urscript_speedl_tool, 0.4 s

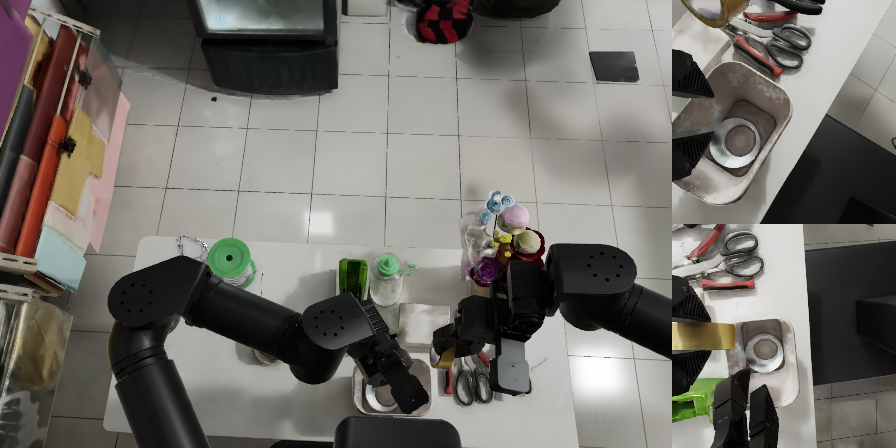R 189 991 203, -24 97 -10, -96 -22 14, 24. L 92 1073 173, 23 97 -1, -85 19 -49, 30. Camera 1262, -1 91 41, 100 2 0

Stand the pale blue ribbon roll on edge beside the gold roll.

speedl(in_tool([-0.003, -0.131, -0.036, 0.52, 0.26, -0.03]), a=5) # right
rq_move(233) # right
speedl(in_tool([0.034, -0.020, 0.034, -0.23, -0.22, 0.06]), a=5) # left
rq_move(182) # left
